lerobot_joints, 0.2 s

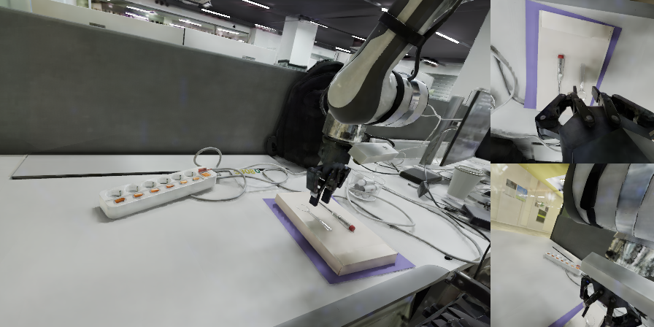R joints -40 17 21 -143 -16 159 -12, 447 -137 88, 0 -1 -100, -10 99 -1, 41. Camera 77 324 361, 80 -48 -36, -45 -88 18
{"j1.pos": -39.8, "j2.pos": 17.3, "j3.pos": 20.6, "j4.pos": -143.0, "j5.pos": -15.6, "j6.pos": 159.2, "j7.pos": -11.9, "grip.pos": 47}

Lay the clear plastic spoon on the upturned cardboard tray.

{"j1.pos": -44.3, "j2.pos": 7.4, "j3.pos": 26.4, "j4.pos": -145.0, "j5.pos": -4.9, "j6.pos": 152.0, "j7.pos": -20.6, "grip.pos": 92}
